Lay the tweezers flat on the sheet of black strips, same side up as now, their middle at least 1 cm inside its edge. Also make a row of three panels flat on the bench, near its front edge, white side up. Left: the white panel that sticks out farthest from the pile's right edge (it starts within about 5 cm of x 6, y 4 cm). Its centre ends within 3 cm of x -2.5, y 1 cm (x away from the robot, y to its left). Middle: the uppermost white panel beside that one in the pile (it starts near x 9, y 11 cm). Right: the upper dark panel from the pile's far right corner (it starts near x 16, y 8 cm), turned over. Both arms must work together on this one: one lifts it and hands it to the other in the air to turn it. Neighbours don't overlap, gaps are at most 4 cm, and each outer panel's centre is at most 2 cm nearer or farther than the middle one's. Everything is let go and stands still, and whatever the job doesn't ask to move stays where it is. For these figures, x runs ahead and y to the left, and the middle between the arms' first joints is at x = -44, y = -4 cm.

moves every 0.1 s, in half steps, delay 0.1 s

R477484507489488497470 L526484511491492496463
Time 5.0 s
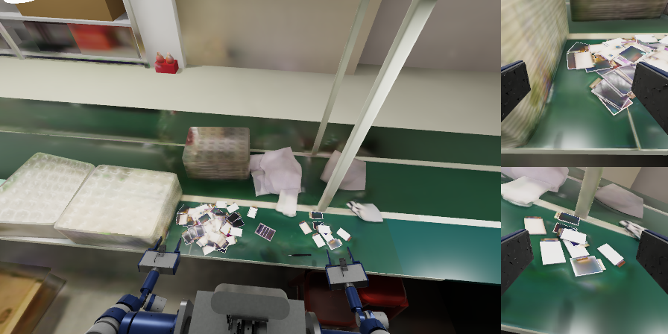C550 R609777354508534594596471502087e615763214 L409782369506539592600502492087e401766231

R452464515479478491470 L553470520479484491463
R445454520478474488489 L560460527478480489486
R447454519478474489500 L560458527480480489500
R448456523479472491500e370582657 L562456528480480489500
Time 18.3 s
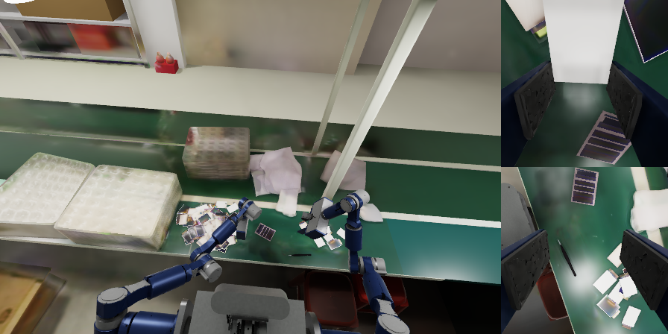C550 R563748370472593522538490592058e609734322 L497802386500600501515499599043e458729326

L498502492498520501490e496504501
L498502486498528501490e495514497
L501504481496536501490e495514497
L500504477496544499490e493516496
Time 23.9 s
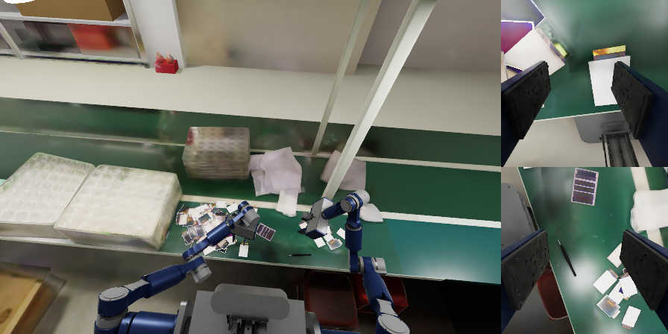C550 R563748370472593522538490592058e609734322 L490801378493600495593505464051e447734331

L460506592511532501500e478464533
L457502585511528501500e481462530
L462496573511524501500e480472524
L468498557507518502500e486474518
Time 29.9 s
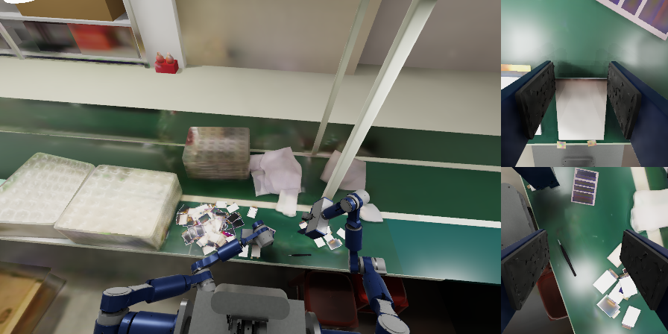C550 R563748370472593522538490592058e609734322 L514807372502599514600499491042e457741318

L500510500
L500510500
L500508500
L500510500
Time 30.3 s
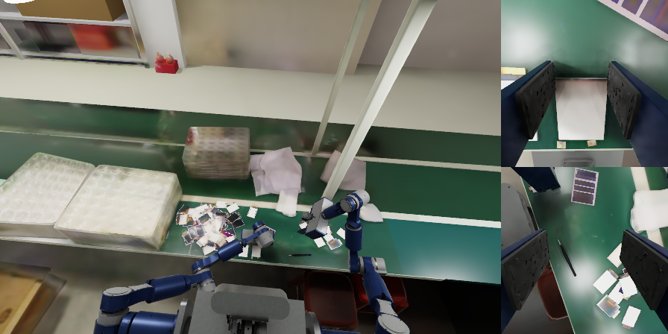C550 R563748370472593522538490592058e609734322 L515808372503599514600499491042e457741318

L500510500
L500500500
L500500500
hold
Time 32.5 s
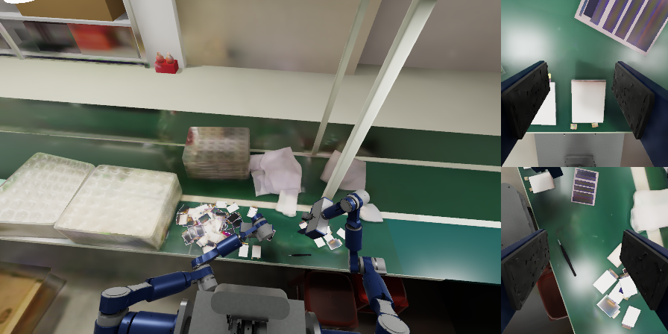C550 R563748370472593522538490592058e609734322 L513797376502599515600499491052e457738322

L484512523499516502500e487496514
L474516534499522502500e481490522
L469518544498526501500e475492528
L461520553498528501500e471488531
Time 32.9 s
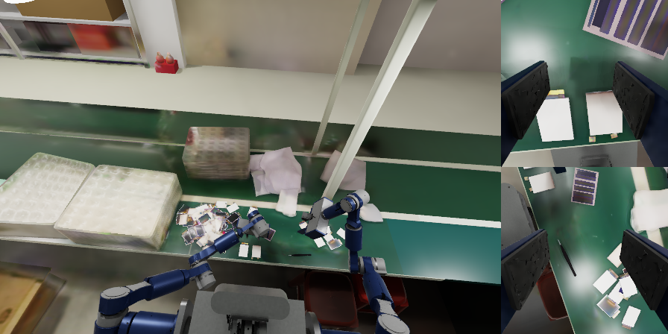C550 R563748370472593522538490592058e609734322 L508801383503599513597500474052e453736326

L454518559500530500500e468486534
L451514564502532499500e464482535
L450510566501530498500e464478535
L447504569503528495500e464476535
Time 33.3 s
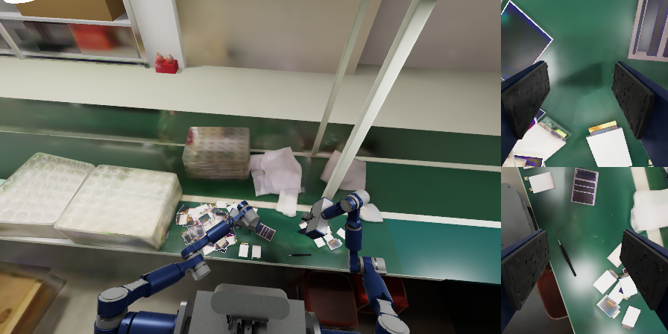C550 R563748370472593522538490592058e609734322 L498804396507599512587500451052e446733333

L451498568505526495500e464476533
L453494563505524496500e467472530
L457490556505520496500e472476525
L464490548505516495500e476482519
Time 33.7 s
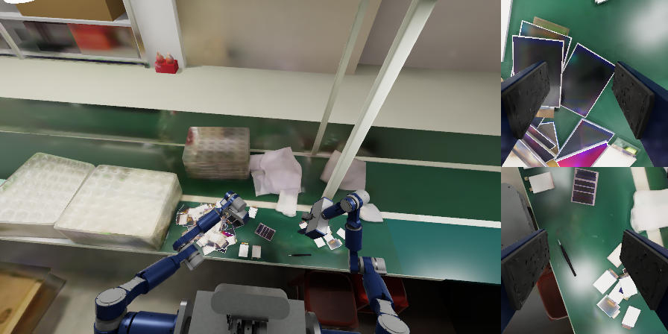C550 R563748370472593522538490592058e609734322 L488804409513598513576499435052e439728339

L472492535505512496500e481488514
L485494521504506499500e488492508
L493498506e497494503
hold
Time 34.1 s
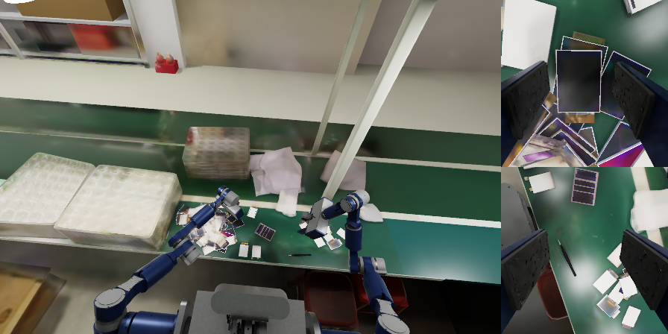C550 R563748370472593522538490592058e609734322 L484802414515598515572499431052e436726341

hold
hold
hold
R500524500497494497500e503508495
R502586499493482490500e511532478
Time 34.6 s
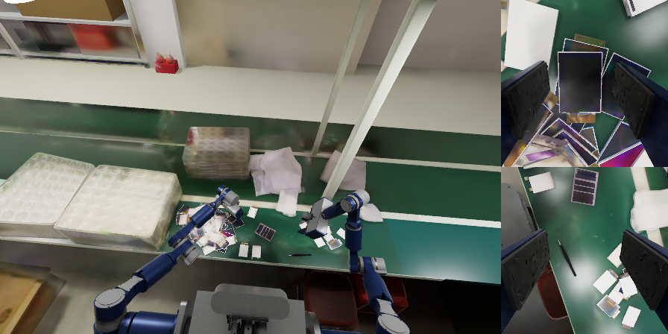C550 R563749370472594521536490593058e609736320 L484802414515598515572499431052e435726341

R508656492488470480500e519556457
R518704474485462475500e525568441
R524716454483458476500e525566435
R529690442484462480500e522554440
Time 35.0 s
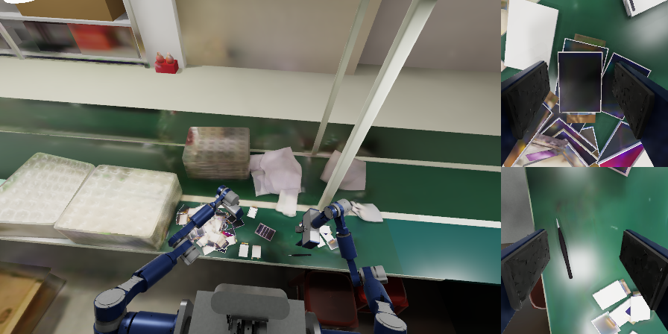C550 R566789365484599505507496600058e613746312 L484802414515598515572499431052e435726341

R522620454490476488500e516534460
R509546481496490495500e506512484
R501508498
hold
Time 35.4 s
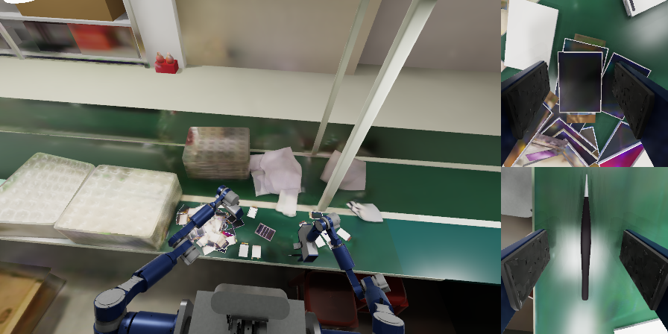C550 R569805359490599499496501600058e615752306 L484802414515598515572499431052e435726341

hold
hold
R500504500500500500471
R500508500500500500471
R499508498500502500489
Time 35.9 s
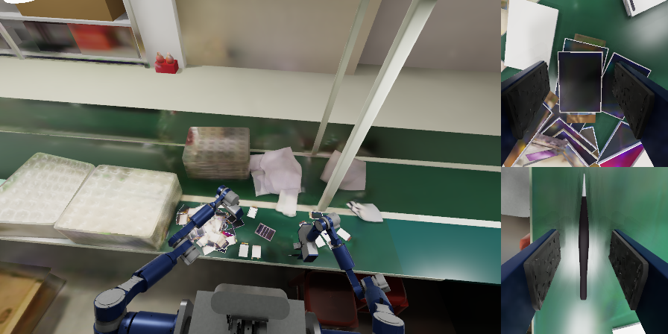C550 R569805360490599499496500600032e615752306 L484802414515598515572499431052e435726341

R499508498
R498510501
R498510501
R500510500
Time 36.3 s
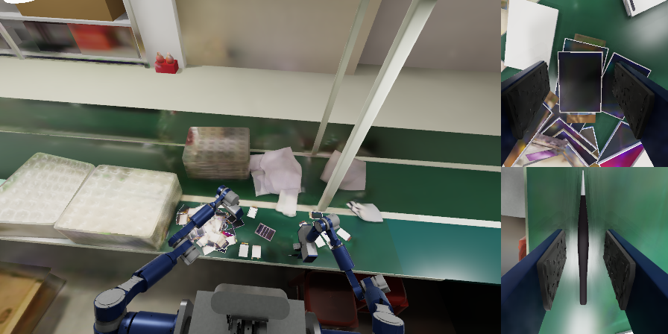C550 R569807360490599499497500600030e615752305 L484802414515598515572499431052e435726341

R500510500
R500506500
R499506498
R499508498
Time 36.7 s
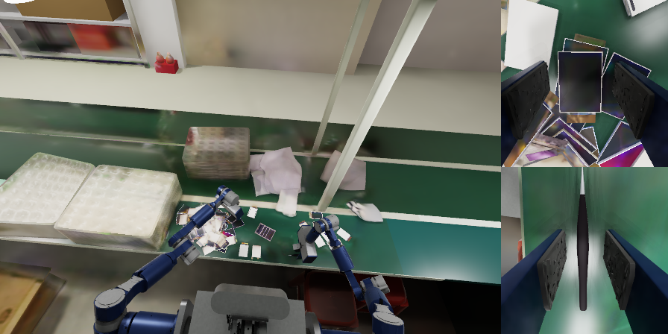C550 R569808360490599499497500600030e615753305 L484802414515598515572499431052e435726341

R500506500
R500500500
hold
R500500500
R502498499
R502496499
hold
R500500500500500500471
R499500498500500500471
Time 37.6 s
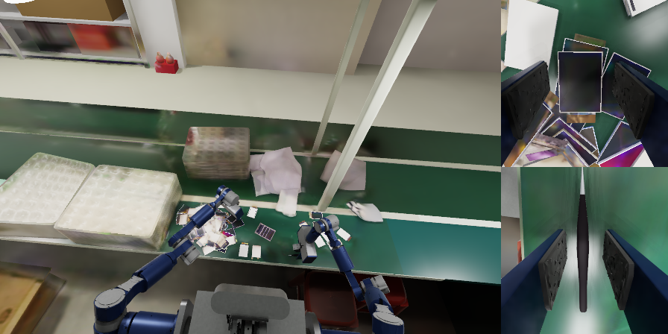C550 R569808360490599499497500600009e615753305 L484802414515598515572499431052e435726341

R500500500500500500492
R500500500500500500492
R500500500500500500492
R488472510
R476444517
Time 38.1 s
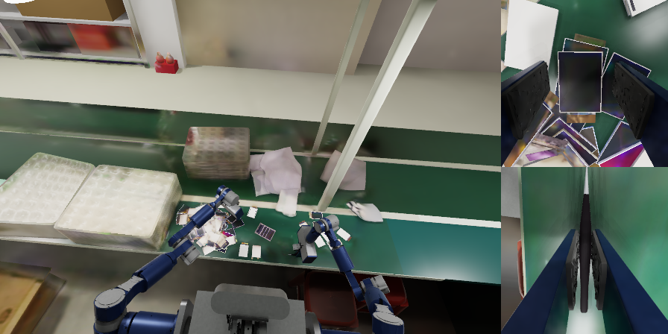C550 R568807360490600498497501600009e614752306 L484802414515598515572499431052e435726341

R483464513
R497492503
hold
hold
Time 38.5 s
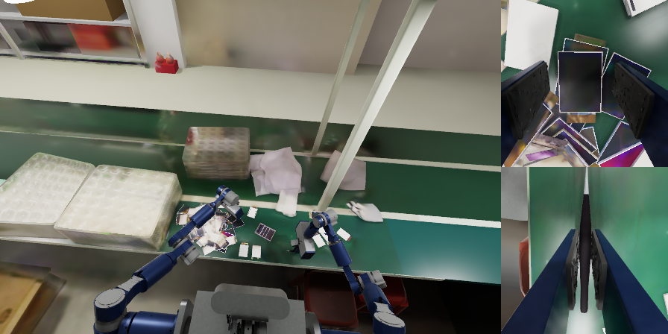C550 R565801362490599500496500600009e612750309 L484802414515598515572499431052e435726341

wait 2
R496500509500504500492e495498504
R491498534502510501492e480496512
R481494564507516504492e464492519
R472492585508524506492e447486527
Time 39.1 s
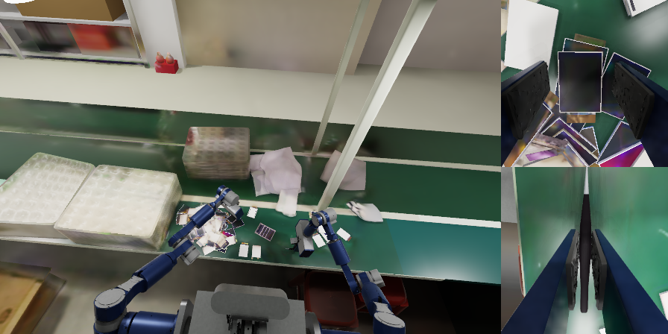C550 R564801369489599502504498600009e607749311 L484802414515598515572499431052e435726341

R464494593506528507492e433478534
R456498594505528505492e420472535
R446500582503526503492e414464535
R437504565499522504492e411458531
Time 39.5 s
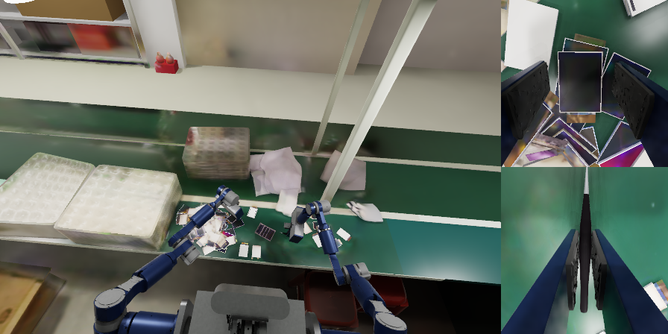C550 R555801388487599509525495597009e592743318 L484802414515598515572499431052e435726341

R425508544497516503492e411454525
R417512523496508499492e414450518
R414512504496502499492e420450512
R413514487493498498492e429456506
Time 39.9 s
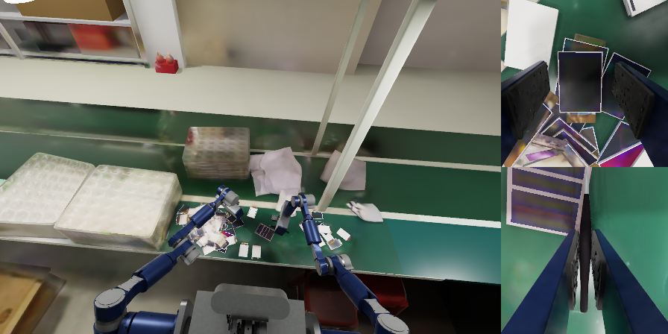C550 R538804394487599507533498594009e574733322 L484802414515598515572499431052e435726341

R422510482495494497492e441458504
R438506480498494499492e458472499
R463502488e477484498
R486500496e492492500
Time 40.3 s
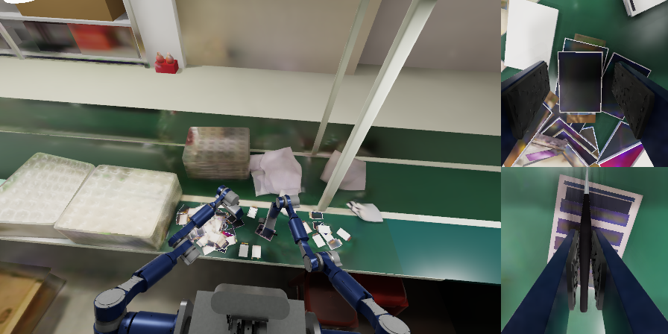C550 R525806391487599504530501595009e565727323 L484802414515598515572499431052e435726341

hold
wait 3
R502504501500498500492
R502508501
R502508499
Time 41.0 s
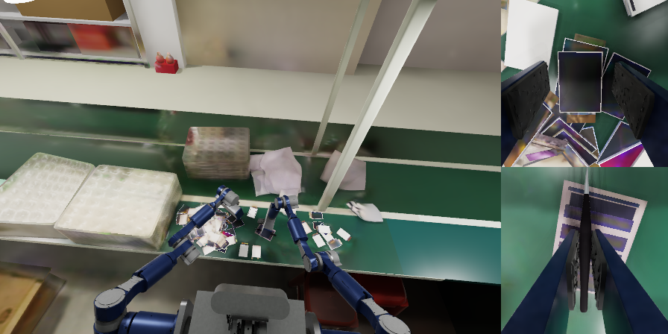C550 R526806391488599504530500595009e564727323 L484802414515598515572499431052e435726341

R502506499499498498492
R500506500e499488504
R500508500
R500508500
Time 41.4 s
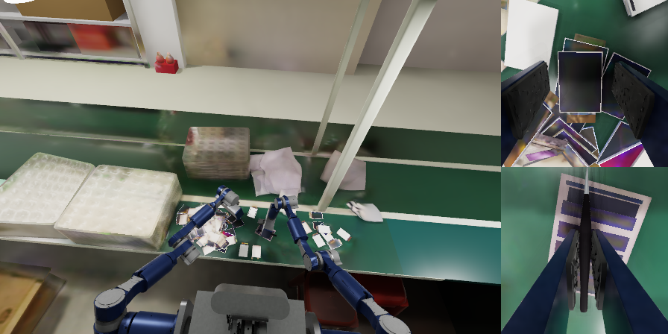C550 R526808391488599503529500596009e565726323 L484802414515598515572499431052e435726341

R500504500
hold
hold
hold
